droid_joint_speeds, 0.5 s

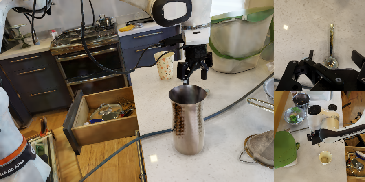R joints 35 36 -51 -100 31 120 60, 644 -96 37, -2 -1 -100, 100 4 -2, 88. Camera 229 -515 373, 34 80 -50, 87 -47 -16

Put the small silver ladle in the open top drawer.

[-0.02, 0.03, 0.02, 0.00, 0.02, 0.02, -0.02, 0.49]
